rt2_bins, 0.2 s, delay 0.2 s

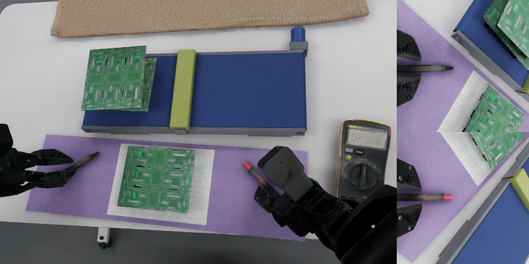R 317 -204 19, 42 40 -82, 70 -72 0, 23. L 345 229 16, 31 -48 -82, -84 -54 1, 23. Camera 156 -200 752, 34 18 -92, 7 -98 -17

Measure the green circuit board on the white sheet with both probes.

0 128 128 127 128 128 128 255 128 128 128 128 128 128 255
